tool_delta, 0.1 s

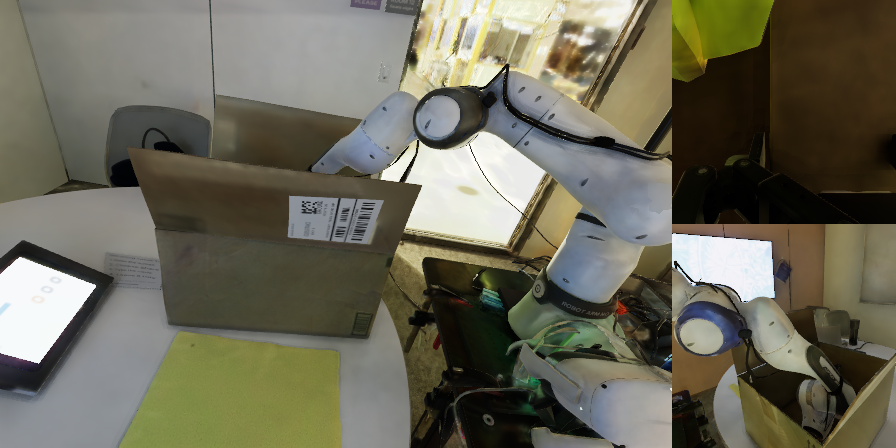R -263 487 654, -94 -9 -33, 11 -99 -4, 87. Camera 628, 8 52 85, 99 -15 0

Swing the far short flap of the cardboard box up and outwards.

R507521497501501501500
